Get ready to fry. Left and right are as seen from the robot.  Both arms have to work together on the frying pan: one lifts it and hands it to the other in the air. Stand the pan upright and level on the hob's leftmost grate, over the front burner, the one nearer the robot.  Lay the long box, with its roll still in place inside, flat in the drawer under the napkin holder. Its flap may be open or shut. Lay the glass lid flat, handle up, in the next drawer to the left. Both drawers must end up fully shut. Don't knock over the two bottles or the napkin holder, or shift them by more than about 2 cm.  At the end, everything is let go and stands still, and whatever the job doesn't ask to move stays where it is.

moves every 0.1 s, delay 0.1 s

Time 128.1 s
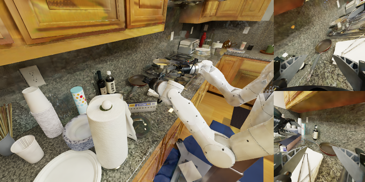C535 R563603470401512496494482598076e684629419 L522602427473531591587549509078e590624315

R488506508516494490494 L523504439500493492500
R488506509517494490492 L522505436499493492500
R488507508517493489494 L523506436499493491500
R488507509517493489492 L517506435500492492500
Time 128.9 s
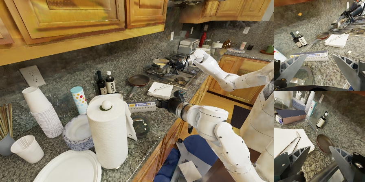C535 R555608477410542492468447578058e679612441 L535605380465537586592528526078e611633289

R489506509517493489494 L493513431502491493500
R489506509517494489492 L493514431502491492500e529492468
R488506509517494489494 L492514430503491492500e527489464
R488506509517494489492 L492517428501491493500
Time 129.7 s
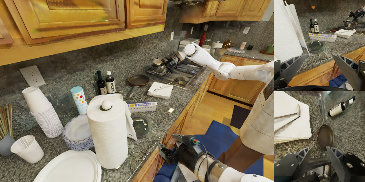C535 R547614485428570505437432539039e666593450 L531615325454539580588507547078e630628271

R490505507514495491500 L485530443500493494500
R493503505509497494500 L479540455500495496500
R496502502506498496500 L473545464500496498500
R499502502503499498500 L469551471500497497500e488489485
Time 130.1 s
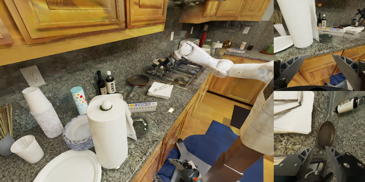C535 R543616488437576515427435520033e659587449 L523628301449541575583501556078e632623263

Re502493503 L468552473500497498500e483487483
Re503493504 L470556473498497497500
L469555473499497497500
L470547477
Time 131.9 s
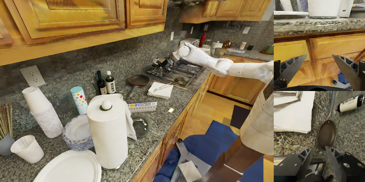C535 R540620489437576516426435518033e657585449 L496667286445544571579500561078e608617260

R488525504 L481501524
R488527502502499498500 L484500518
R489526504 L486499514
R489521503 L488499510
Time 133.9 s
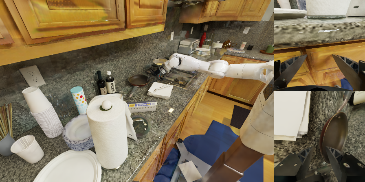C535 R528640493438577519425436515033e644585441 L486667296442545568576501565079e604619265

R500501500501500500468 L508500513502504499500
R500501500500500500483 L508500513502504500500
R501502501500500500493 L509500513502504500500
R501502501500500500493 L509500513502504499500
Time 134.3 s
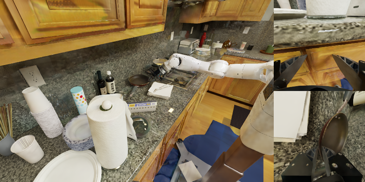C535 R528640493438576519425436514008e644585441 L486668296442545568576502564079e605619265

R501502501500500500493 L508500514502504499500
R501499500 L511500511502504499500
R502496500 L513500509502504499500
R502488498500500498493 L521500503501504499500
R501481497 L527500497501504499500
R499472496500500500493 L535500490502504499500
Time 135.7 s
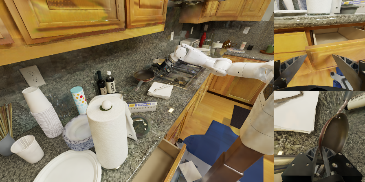C535 R540624489444581519421441516008e653583447 L514667273444548568578502563079e625617256

R522478487500498502493 L544501481500504497500e523482484
R522480489501499503493 L542501482500504497500
R523483489501499503493e531497512 L539501485501504498500
R524487489e532494511 L529501490501504498500
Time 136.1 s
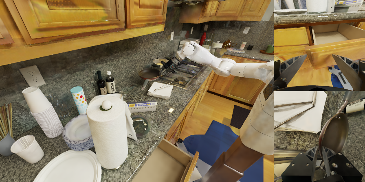C535 R552618484443580518421441516008e666586452 L529667261446550567579502562079e633610250

R524490491 L521501494501504498500e506485489
R523493490501498501493 L510498496501504498500e498482486
R524494490 L503495494501503498500
R521493492 L499479498500503499500
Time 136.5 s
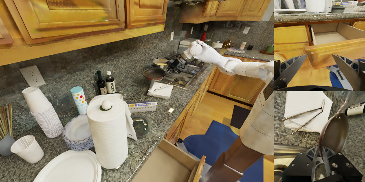C535 R564616480443581517421441514008e678585455 L534667256448550569580500560079e635605246

R518493493e527490505 L498464500499502499500
R512493493e521487504 L501451510497504499500e515470484
R507493497 L506446519496505499500e520465484
R500493497 L511453533496508499500
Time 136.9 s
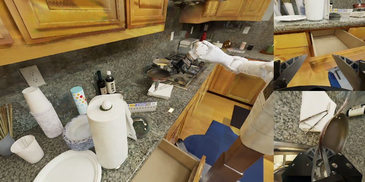C535 R571616478444581517420441515008e687583457 L533654258451551571582499558079e636600243

R497493499 L511459543496509499500
R497494499 L511465552497510499500e509478493
R497494499e504491502 L510466556497511500500e504480493
R496494499e504489502 L512469558496512499500
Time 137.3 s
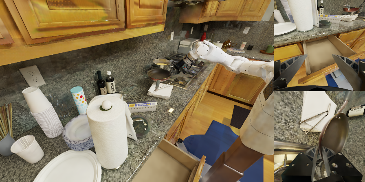C535 R572616478443581517420441514008e688583457 L536636274460554574588500548079e642590239

R497492501 L510467559497512500500
R498495499 L509467559497512500500
R498497500 L509466559497511500500
L509466559497511500500e472502498
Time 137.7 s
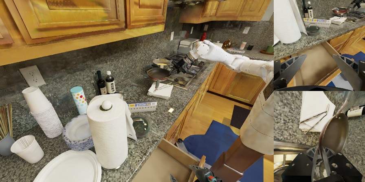C535 R571615477442580517421440514008e689580457 L540624298473558577594499534079e639585237

L509468559497512501500e464504500
Re504491502 L505469562498512502500
Re504491502 L503472564498511501500
L503478565497511501500
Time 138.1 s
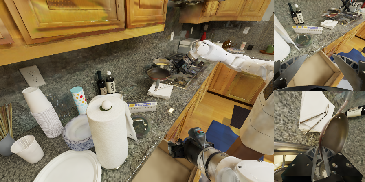C535 R571615477442580517421440514008e689579457 L543611322485561577598499520079e625585236

L502481566497511502500e440492513
L502483567497510501493e438486518
L500481568498510502493
L500482566497510502493
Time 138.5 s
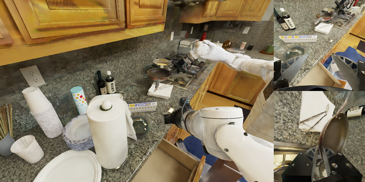C535 R571615478442580517421440514008e690578458 L544604348495564576600499507076e602580240

L500484564496510501500
L500484564496510501495
Re503493501 L499486564496509501500
Re503492501 L499488564496509500495
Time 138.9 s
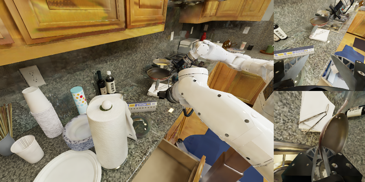C535 R571615477442580517421440514008e690578458 L544595379506567574600501492067e578558256

L499489563496509500500
L499490562497508501500
L500493560497507501500e484468565
L499500555498504500500e489478560
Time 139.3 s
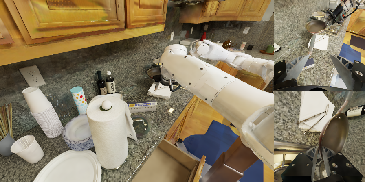C535 R571615478442580518421440514008e690576458 L543590404514569571598500480063e566542280

L496505551498502500500
L496508548
L498509548
L498509545
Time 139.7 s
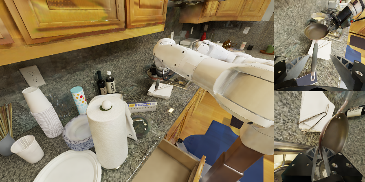C535 R571615478442580517421440514008e690576458 L542590422516571569597500478063e563537299

L498508542
L499505530
Re503494501 L500504520
Re503494501 L500502509
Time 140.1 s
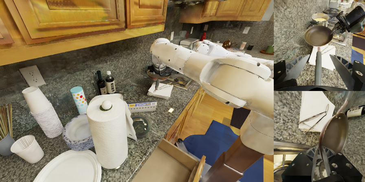C535 R571615477442580517421440514008e690576458 L540593439516571569597500478063e563539316

L502501503
L501499501
hold
hold
hold
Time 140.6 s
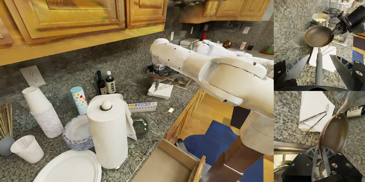C535 R571615478442580517421440514008e691574458 L540594440516571569597500478063e564539319

hold
hold
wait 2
L500504501
L500508502
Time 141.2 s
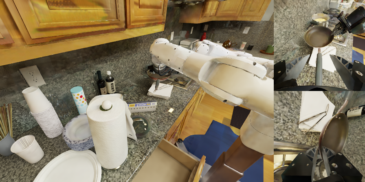C535 R571615478442580517421440514008e691574458 L541594441516571569597500477063e563539319

L500516504500500500491
L501522505500501500491
L501527506500501500490
L500529506499500500494
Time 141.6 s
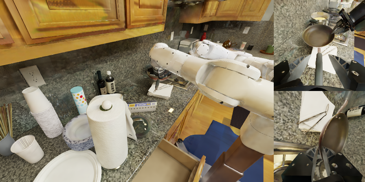C535 R571615478442580517421440514008e691574458 L541599442517570569597500477055e563541320

L499528504499500500495
L500524503
L498518500
L499514499
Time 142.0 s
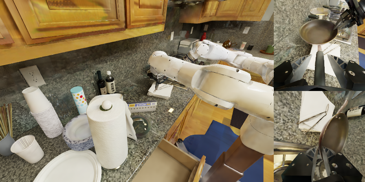C535 R571615478442580517421440514008e691574458 L541608445517570569597500476048e562546322

L499509499500500501460e502496503
L499506499500500500460e503493503
L499502499499500501468
L499501499499500501477
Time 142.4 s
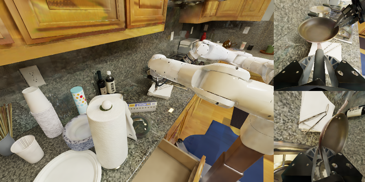C535 R571615478442580517421440514008e691574458 L541612445518570569597499476024e562546323

L499501499499500501477
L499501499500500501477
hold
hold
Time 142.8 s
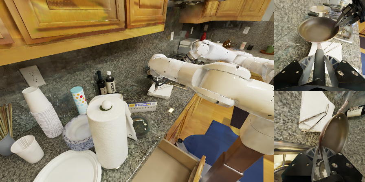C535 R571615478442580517421440514008e691574458 L541612445517570569597500476024e563545323

hold
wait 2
R500500500500499500525
R500500500500499500525
R501501500500500500518
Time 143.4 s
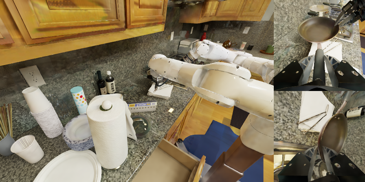C535 R571614477441579517422439513021e691574458 L541613444516571569597500476024e563545323

R502503499 L501496502
R501503499 L501496502
R501503499 L501496502
R501503499 L500497502
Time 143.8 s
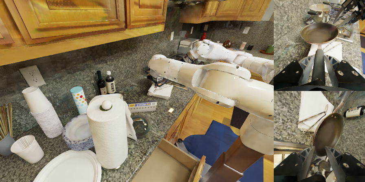C535 R571614478441579517422439513031e691574458 L541613444517571568597500476024e563545323

R503499499 L500498501
R505497498 L500498501
R510489497 L500498501
R512481496
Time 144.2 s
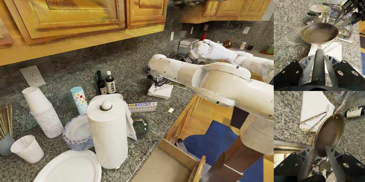C535 R572614477442580517421440513031e693574458 L541613444517571569597500476024e563545323

R514479493496501504500
R516482489492502506500
R517490486487504510507 L502500500e502494502
R516496482483504513507 L505500501e502493500
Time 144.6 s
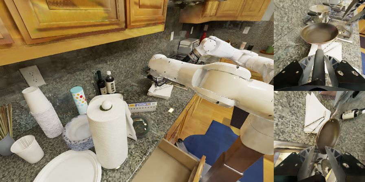C535 R578607474439578513424438518031e699572458 L541613444517571569597500476024e563545323

R519503481480505514509 L514501502500500500490
R518504480479505514506 L523502503501500499490
R519506480479506514508 L531501503502500499490
R519507480479506514505 L533500503503499499490
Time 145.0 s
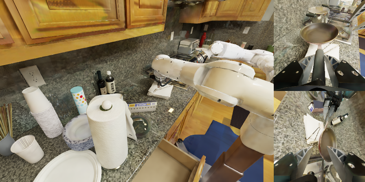C535 R585606465421562495443431545043e720568451 L547612446516569570597500478024e563543321

R520510479478505513507 L536499503503500499490
R520511478478505513505 L536499504503500499490
R525515477478506511509 L535499505503500500490
R530519475477505508507 L535500506503500500490
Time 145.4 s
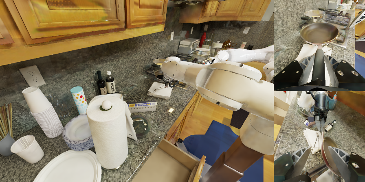C535 R592607456409539485462439569052e733558442 L560612448515566574598500479024e562542317

R538525472477504504511 L535500509
R544530471478503502508 L535501512501500499490e504495510
R549533469478503500511 L536503516e506495517
R551535469477503499508 L536504518
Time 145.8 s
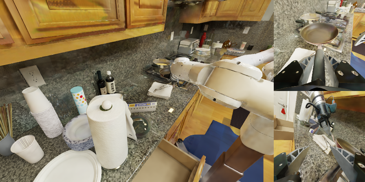C535 R607615444406526479470461587065e738550436 L572611452514563576598500481024e563541319

R546539472479504498510e496490500 L535504520
R542544475481506497506e494499506 L536504521500500500490
R533552483486510496505 L536505520
R525559489490513494500 L537504520
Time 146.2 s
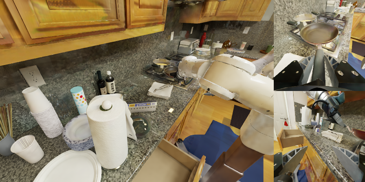C535 R624630434404521480477487596076e737549436 L585612460513564576598500482024e566541328

R516563493492515494500 L535505520
R512566497494517493500 L531505520e514497526
R510561497496516493500 L525509518e514498524
R509555497497514494500 L520512515500500502490
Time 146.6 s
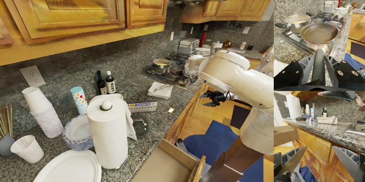C535 R630655433404527500499497600078e733561443 L598613468515563576598499482024e570541337

R506539497497509496500 L513516512
R505526496498505497500 L512519510
R503512500500503499500 L510518508
R501504498 L507517507e509501513
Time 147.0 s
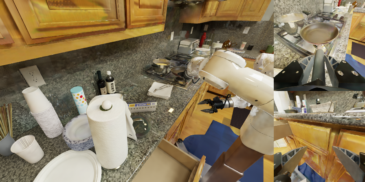C535 R632669433406532511512500599078e728572446 L603618473514563576598500482024e573543343

L506512505e509497511
L503509503
L501504502
L500503500
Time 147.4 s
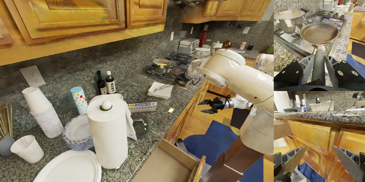C535 R633670433406532512512500599078e728573446 L605622475513563576598500482024e575543347

L501503499
L501503499
L501503499
L501503499
L501503499
hold
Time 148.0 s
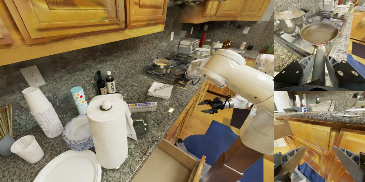C535 R633670433406532512512500599078e728573446 L605622476513563576598501482024e576543347

hold
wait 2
R495501502 L500502500
R490501505 L500503500
R480501510 L500508500501500499490
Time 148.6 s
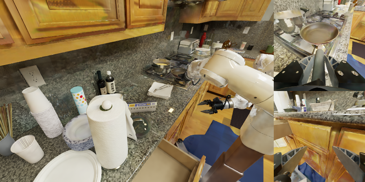C535 R632670433406533512512500599078e727574447 L605623475513563576598501482024e576543348

R473502513 L500511501503500499490
R470501514 L500513499e503500504
R471501514 L499512498e505497504
R475499512 L499508499
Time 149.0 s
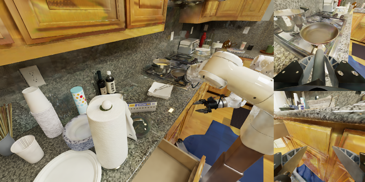C535 R624672436406533512512500599078e725577447 L605627476514561578598500482024e575545348

R478498511 L499507500
R481498507 L499507499
R482498503 L500507498
R485498495 L500507498e506493504
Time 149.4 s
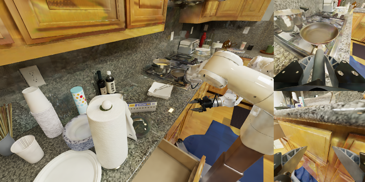C535 R615672440406533512512500599078e722579448 L605628476514560579598501482024e576545349

R487498490 L500506497e507492504
R490498488 L499505497499500501532
R491497486 L498504497499500500532
R492496487 L499505497499500500526
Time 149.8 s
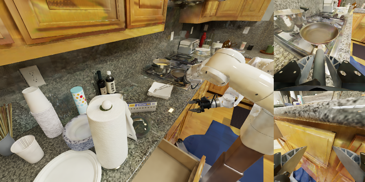C535 R611673439407533515515498599079e721582449 L605629476514560579598501482039e578543350

R493495487499497501500 L499502499500500500506e503496501
R493495487499497501500 L499502499e503496501
R493495487498496501500
R493495487498496502500
